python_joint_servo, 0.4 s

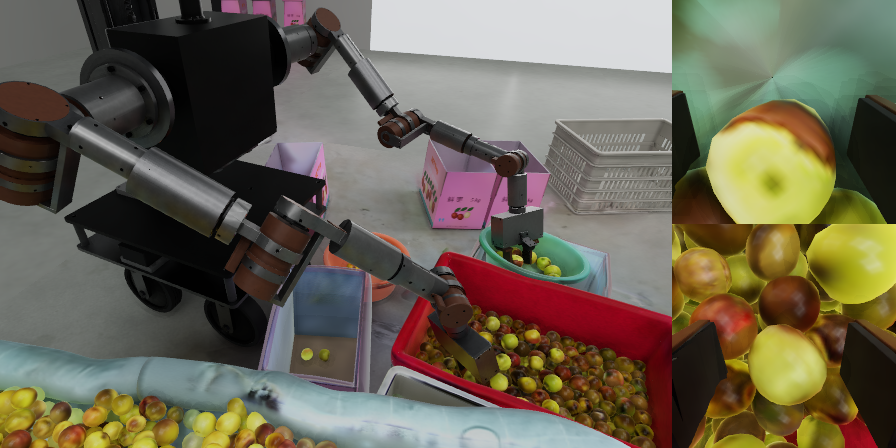R joints -30 94 148 12 -68 32 -21, 773 -101 189, 34 16 -93, 76 -63 17, 52. L joints -138 -91 96 -35 -17 64 28, 822 297 215, 25 -26 -93, -66 -75 3, 60. Torso joints 11. Base. Camera 742 -724 952, -35 75 -56, 90 43 0
right.servo_j([-0.523, 1.641, 2.584, 0.213, -1.192, 0.551, -0.372])
right.gripper.move(0.052)
left.servo_j([-2.407, -1.586, 1.680, -0.613, -0.296, 1.125, 0.486])
left.gripper.move(0.060)
torso.move(0.011)
base.move(0.000, 0.000, 0.000)

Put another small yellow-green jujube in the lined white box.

right.servo_j([-0.523, 1.641, 2.580, 0.217, -1.194, 0.549, -0.368])
right.gripper.move(0.037)
left.gripper.move(0.044)
